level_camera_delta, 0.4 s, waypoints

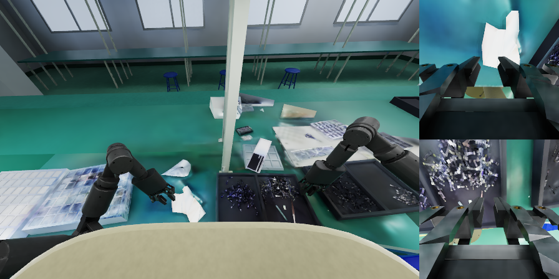R 427 630 308, 0 100 0, 99 0 -14, 17. L -211 659 294, 28 96 -4, 93 -26 28, 31. Base. Camera 746, -2 68 73, 100 3 0

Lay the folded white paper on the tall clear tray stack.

R500499501500500500503 L502537499499499500499 B500500500
